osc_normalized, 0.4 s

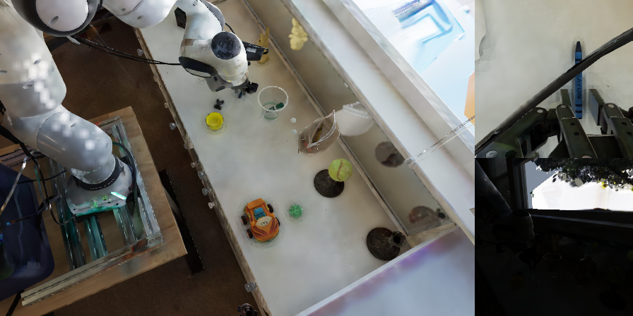R 516 117 21, 25 25 -94, 70 -71 0, 26. Camera 236 -462 877, 17 37 -91, 91 -42 0

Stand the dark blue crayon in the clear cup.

[0.001, -0.001, 0.014, -0.002, 0.003, 0.004, 1.00]
